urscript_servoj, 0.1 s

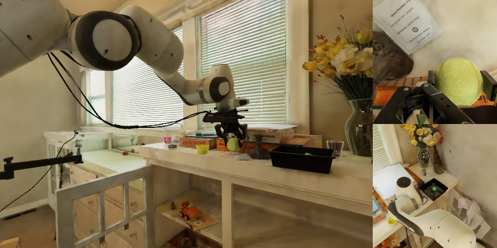R joints -9 50 18 -62 -15 131 -2, 854 45 41, 34 7 -94, -20 98 0, 63. Camera 197 -453 164, 62 78 -3, 78 -62 -2
servoj([-0.1553, 0.8725, 0.3201, -1.0846, -0.2559, 2.2884, -0.0422])
rq_move(72)

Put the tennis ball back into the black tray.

servoj([-0.1835, 0.8005, 0.3378, -1.0754, -0.2324, 2.2005, -0.0691])
rq_move(187)
